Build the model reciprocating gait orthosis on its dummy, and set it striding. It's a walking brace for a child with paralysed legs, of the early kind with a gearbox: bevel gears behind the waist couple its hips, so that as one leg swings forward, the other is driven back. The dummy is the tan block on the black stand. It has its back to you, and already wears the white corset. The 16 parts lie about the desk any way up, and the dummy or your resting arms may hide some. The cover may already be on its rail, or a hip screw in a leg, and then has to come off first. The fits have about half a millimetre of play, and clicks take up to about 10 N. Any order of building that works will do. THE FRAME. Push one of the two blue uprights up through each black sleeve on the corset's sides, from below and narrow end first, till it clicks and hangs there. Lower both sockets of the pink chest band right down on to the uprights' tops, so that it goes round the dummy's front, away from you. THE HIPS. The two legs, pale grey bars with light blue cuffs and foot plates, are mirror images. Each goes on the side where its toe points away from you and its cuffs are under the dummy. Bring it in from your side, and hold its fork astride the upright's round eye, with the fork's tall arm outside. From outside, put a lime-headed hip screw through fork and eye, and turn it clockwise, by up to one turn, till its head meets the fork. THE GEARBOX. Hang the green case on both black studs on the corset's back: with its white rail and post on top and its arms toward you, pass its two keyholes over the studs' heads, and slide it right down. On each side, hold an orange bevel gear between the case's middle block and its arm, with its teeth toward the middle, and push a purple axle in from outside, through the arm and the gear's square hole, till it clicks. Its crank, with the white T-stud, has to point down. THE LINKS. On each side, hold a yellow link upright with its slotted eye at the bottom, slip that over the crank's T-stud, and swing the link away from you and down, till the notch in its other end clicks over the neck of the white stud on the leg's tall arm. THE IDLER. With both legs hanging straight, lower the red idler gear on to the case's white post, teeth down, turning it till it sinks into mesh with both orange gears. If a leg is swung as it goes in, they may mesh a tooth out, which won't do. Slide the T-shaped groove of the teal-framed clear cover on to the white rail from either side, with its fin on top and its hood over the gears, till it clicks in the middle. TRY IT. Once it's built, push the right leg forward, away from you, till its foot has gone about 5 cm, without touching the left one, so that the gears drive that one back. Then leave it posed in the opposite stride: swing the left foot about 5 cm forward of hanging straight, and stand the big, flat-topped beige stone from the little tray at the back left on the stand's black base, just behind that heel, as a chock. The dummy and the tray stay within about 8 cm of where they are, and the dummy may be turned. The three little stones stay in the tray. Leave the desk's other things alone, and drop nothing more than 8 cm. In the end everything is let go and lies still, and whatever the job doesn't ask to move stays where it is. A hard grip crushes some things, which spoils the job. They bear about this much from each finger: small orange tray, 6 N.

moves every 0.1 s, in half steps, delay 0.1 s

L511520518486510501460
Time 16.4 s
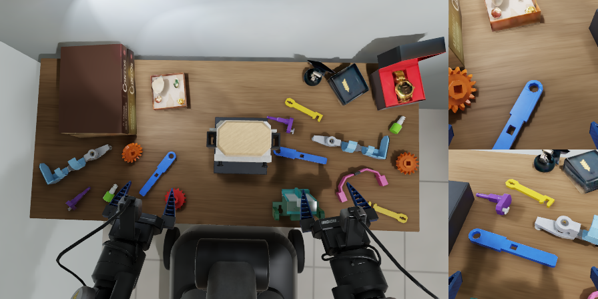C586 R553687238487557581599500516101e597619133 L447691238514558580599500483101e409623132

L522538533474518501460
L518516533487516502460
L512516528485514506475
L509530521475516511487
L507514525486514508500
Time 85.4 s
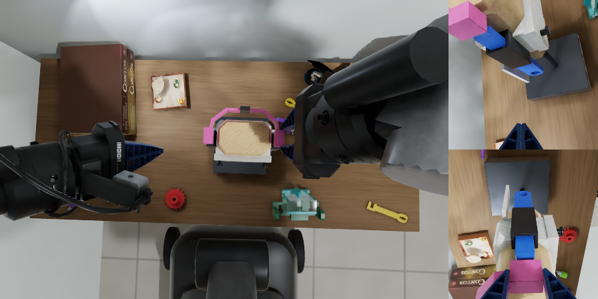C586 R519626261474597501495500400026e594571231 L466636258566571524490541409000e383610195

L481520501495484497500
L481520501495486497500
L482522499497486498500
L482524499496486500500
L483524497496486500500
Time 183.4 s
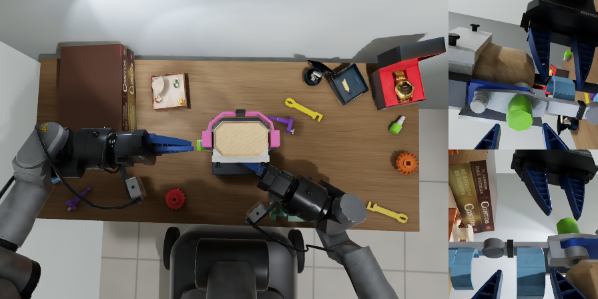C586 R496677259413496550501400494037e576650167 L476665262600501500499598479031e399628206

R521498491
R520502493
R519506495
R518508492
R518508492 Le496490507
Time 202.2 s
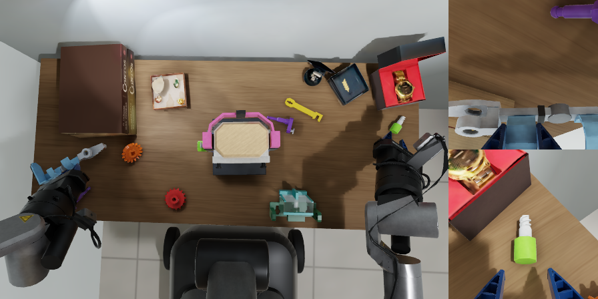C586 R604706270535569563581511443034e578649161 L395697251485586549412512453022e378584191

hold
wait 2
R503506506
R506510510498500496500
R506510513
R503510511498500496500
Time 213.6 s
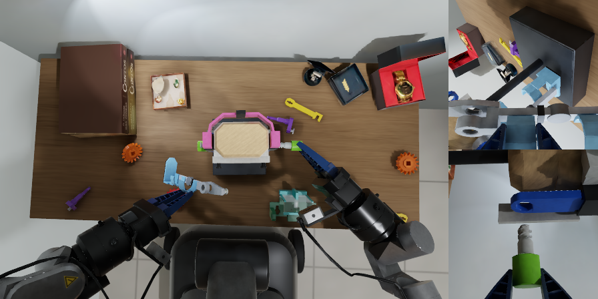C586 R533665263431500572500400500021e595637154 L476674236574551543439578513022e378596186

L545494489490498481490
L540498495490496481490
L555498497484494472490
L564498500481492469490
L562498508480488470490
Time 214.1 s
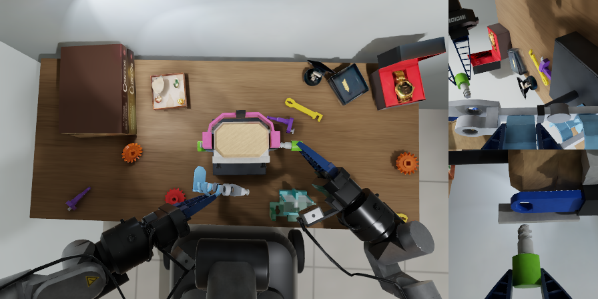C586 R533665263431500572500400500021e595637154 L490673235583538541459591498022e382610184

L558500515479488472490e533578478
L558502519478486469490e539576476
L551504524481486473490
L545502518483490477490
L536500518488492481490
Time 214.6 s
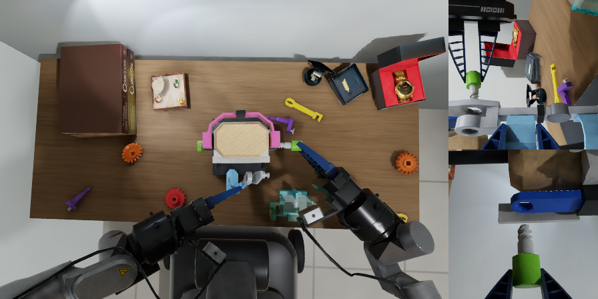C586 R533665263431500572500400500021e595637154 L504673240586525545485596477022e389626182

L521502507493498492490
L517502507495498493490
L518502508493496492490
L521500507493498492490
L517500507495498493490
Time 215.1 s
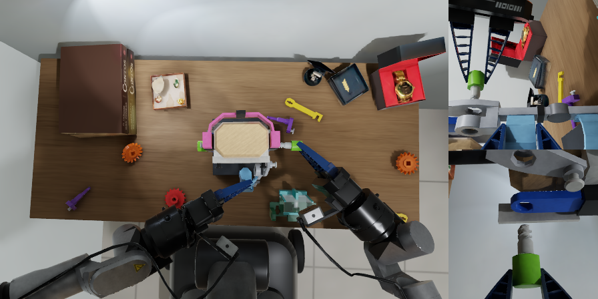C586 R533665263431500572500400500021e595637154 L509673242586521546494595470022e393631185

L512500507497498494490
L511500504497498494490
L511500504498498496490
L512500502496498495490
L511500504495498493490
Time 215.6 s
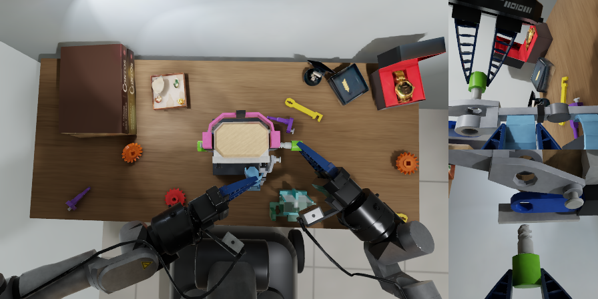C586 R533665263431500572500400500021e595637154 L511673244586518547499594467022e395633187

L508500502
L504500500
hold
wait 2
L502502505
L500502512
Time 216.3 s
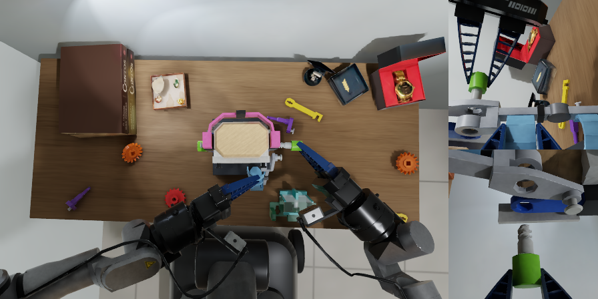C586 R533665263431500572500400500021e595637154 L512674245586517548501594466022e396634188

L499502513
L499502513501500503490
L498502508
L497500505
L496500507503500499490
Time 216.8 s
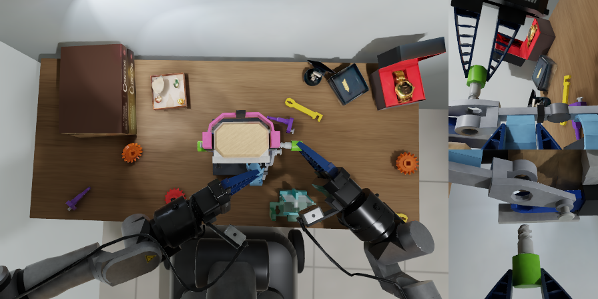C586 R533665263431500572500400500021e595637154 L512674248586517548500594466022e397634190

L497502510507500499490
L499504506506502501490
L499504506506500501490
L500502509509500500490
L501504507
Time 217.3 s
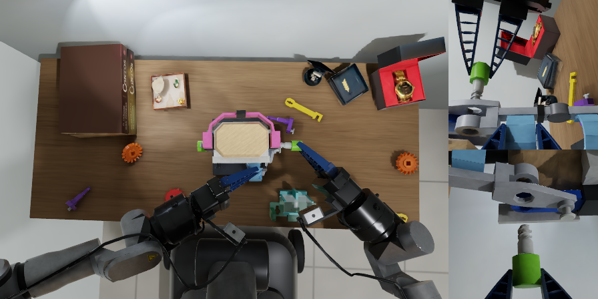C586 R533665263431500572500400500021e595637154 L511675250586514549500596472022e397633193

L501504507506500501490
L501502510511500501490
L501502507509500500490
hold
hold
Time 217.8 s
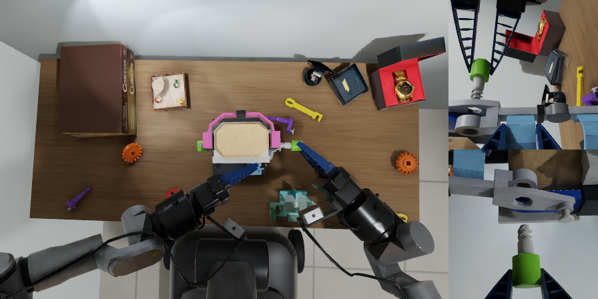C586 R533665263431500572500400500021e595637154 L511675251586512549499598478022e398633195

hold
hold
L501500503
L502502505504498500490
L502502513512498500490
L500504516517500498490
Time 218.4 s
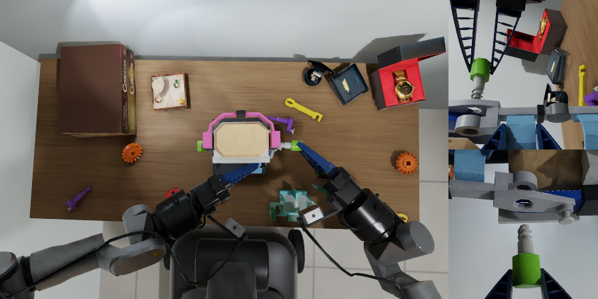C586 R533665263431500572500400500021e595637154 L511675252586510551500598482022e399634196

L500504516518502501490
L501504514515500502490
L501502510509500500490
L501502507507500499490
L499500511509500500490
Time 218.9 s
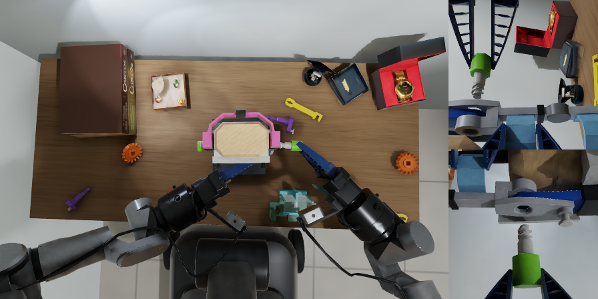C586 R533665263431500572500400500021e595637154 L511676256586503551500600494022e402635199

L500502509506502501490
L500502509507502499490
L500500509509500500490
L502502505
hold
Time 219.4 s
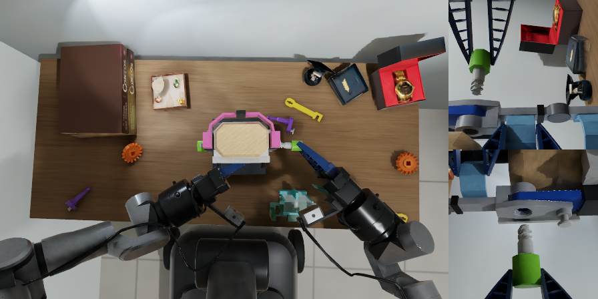C586 R533665263431500572500400500021e595637154 L511676257586501551499600500022e403635201

hold
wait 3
L502498501
hold
hold
hold
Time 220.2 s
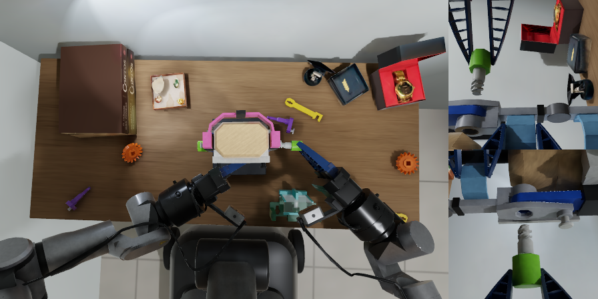C586 R533665263431500572500400500021e595637154 L511676258586501551499600500022e403636201

hold
R496500500
R492500502500498500490
R489498503
R490498501
R491500500
R488500500500498500490
R488500500
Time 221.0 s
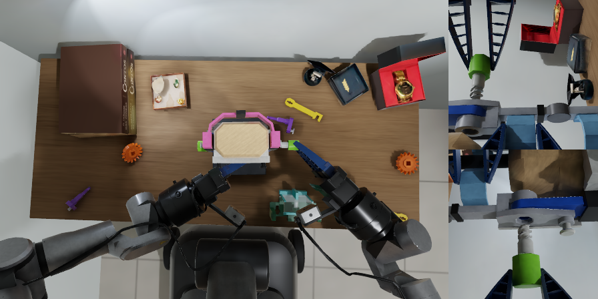C586 R530665263430500571500400500021e595637155 L511676258586501551499600500022e403636201

R490498501
R488498500
R491498500
R491498500
R488498500
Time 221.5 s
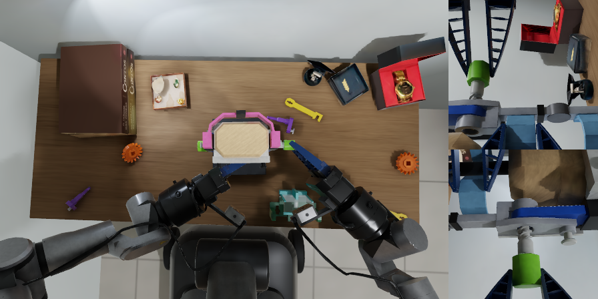C586 R529665263430500571500400500021e595637155 L511676258586501551499600500022e403636201

R489498499
R494498499
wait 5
R496500500
R491500500
R489500499
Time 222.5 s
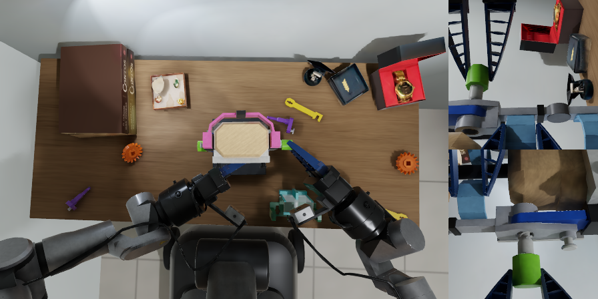C586 R528665263430500571500400500021e594638155 L511676258586501551499600500022e403636201

R488500498
R483500497
R482500495
R483500493
R484500491
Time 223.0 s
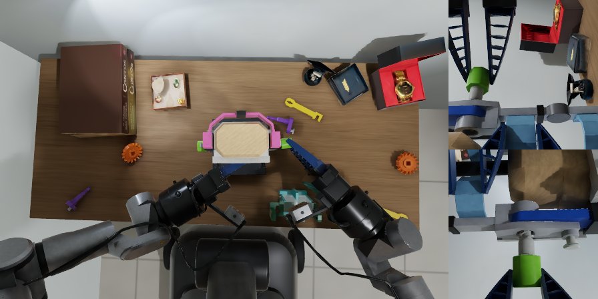C586 R527665264431500572500400500020e594638155 L511676258586501551499600500022e403636201

R484500491
R484500491
R484500491
R484500491
R484500491
R484500491
R484500491
R484500491
R484500491
R484500491
R484500491
R489500491
R493500492
R493500492
R497500494 L501498498
R505500498
R507500499
R507500499
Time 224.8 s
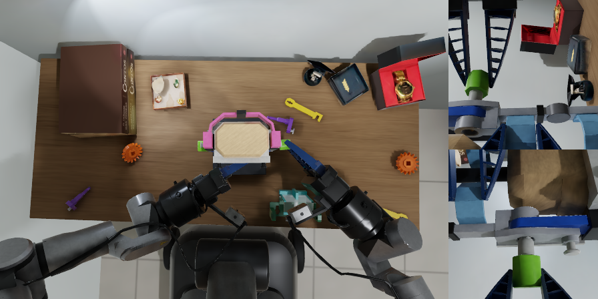C586 R527665263430500571500400500021e594638156 L512676257586501551499600500022e403636201

R504500500
hold
hold
R504500500
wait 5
R500500500500504500490
R500500500500506500490
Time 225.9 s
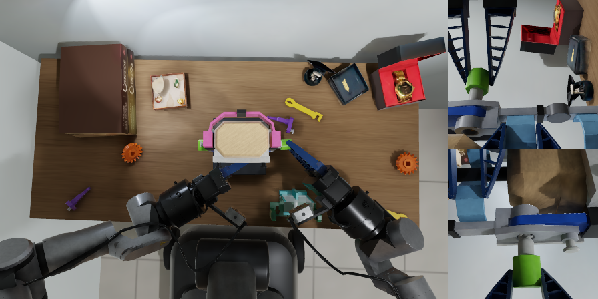C586 R527665263430500571500400500021e594638155 L512676257586501551499600500022e403636201

R499500497500508500490
R499500497501510498490
R498500499499510497490
R498500499498508499490
R496500500
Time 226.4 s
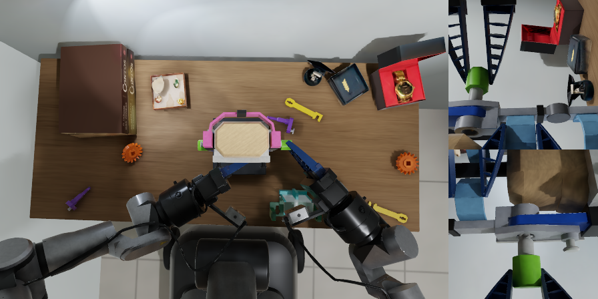C586 R527665263435501576499400500021e591639152 L512676258586501551499600500022e403636201

R492500498
R491500500
R489500499
R487500499
R488500500
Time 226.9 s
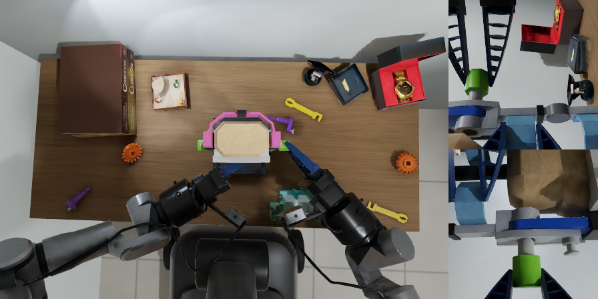C586 R526665263436501577500400501021e590639151 L512676258586501551499600500022e403636201

R491500500
R494500499
R494500499
R494500499
R496500500
R496500500
R495500497
R495500497
R496500500
R496500500
R497500498
R497500498
R497500498
R497500498
R495500497
R497500498
R499500497
R499500497502500501514
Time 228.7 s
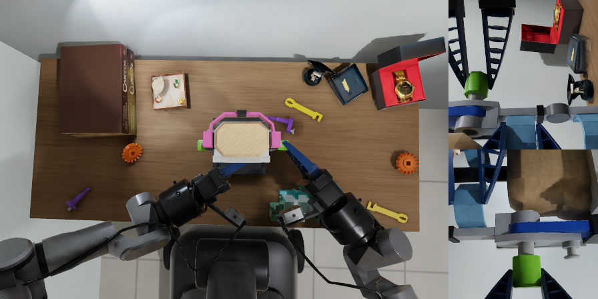C586 R526665263436501577499400501021e590639151 L512676258586501551499600500022e403636201

R498500499502500501512
R502500501500500500508
R504502500
R504502500
hold
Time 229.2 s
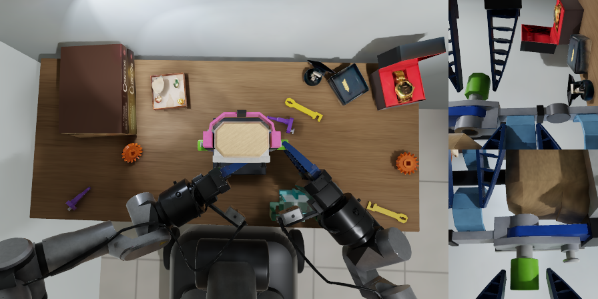C586 R525665263436500577500400500032e590639150 L512676258586501551499600500022e403636201

R509500492
R517500482
R520504481505490498500
R521506484513478498500
R525512493515472494500
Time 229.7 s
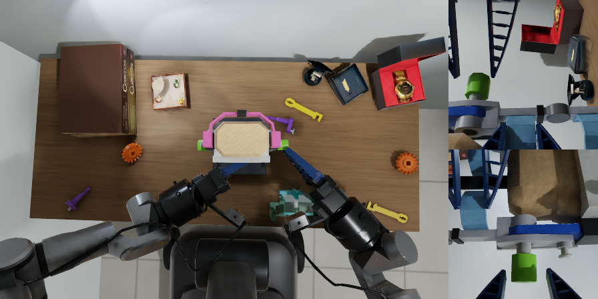C586 R528665258429497571500400495032e592638152 L512676258586501551499600500022e403636201

R522512498515470494500
R520510502513468494500
R519510504511468493500
R515508506509466492500
R513508510509464492500
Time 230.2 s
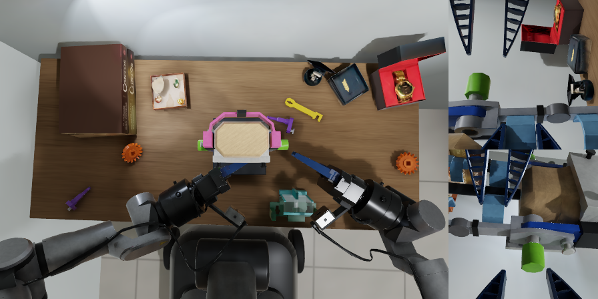C586 R532668257411495546498401484032e599637169 L512676258586501551499600500022e403636201

R510504515508466491500
R504502518505466491500
R497496517504470493500
R494492519504476493500
R494492515503478495500
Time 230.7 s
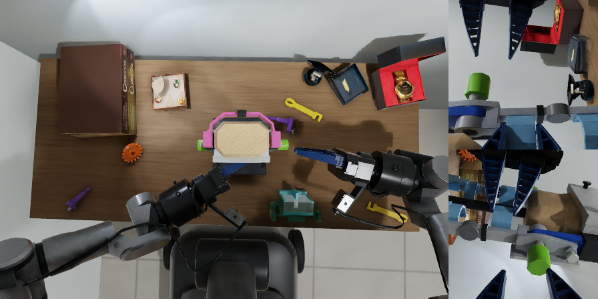C586 R532668260402499519497402479032e599635190 L512676258586501551499600500022e403636201

R496494511504486498500
R488490509504486500500
R479486504504480500500
R475480511505478498500
R483486509505484498500
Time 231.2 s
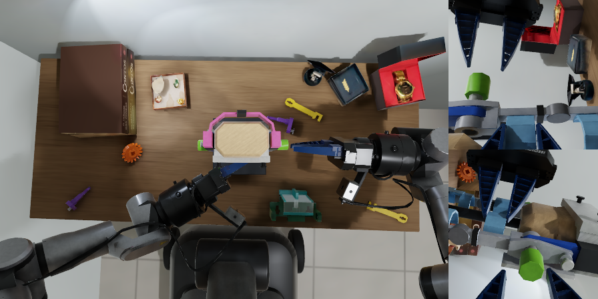C586 R529666261400501502499403475032e596634202 L512676258586501551499600500022e403636201

R493492505544494500500
R499498502582498501500
R501496503593500502500
R499498502593500502500
R499496502592500504500
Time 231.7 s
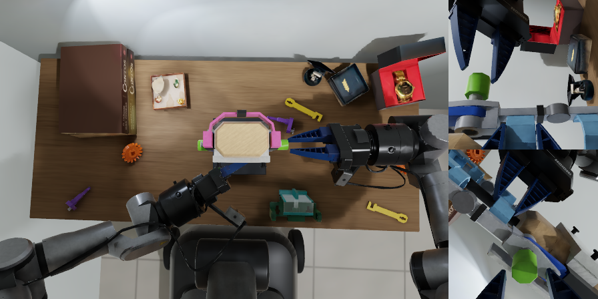C586 R528665262400501498500442419032e592634207 L512676258586501551499600500022e403636201

R499498502590500503500
R499498502591500501500
R500496500593500502500
R500496500593500502500
R500498500593500502500
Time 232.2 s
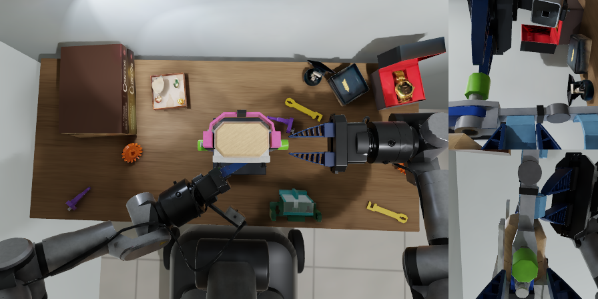C586 R529665262400501499501527404032e590635207 L512676258586501551499600500022e403636201

R500498500593498502500e500496504
R500498500593498502500e502496504
R500502500591500501500
R501500503591500501500
R499498502593500502500
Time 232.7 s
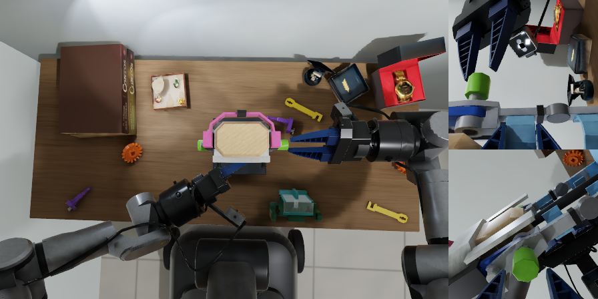C586 R529665262400502499502592461032e590635207 L512676258586501551499600500022e403636201

R500498500593500502500
R498500499550500501500
R498498499511500501500
hold
hold
